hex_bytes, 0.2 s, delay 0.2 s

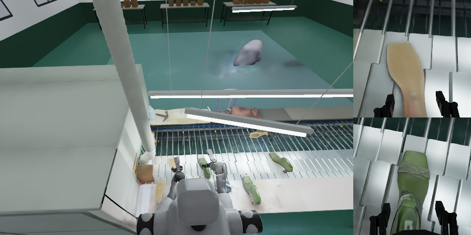R 253 1265 586, -14 85 51, 96 0 27, 70. L -24 1323 584, -13 72 68, 98 -1 20, 65. Camera 1362, -1 74 68, 100 2 0

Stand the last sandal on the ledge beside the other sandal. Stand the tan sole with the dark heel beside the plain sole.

7C97FF8727F47658240547847F886E80F7A27EC159
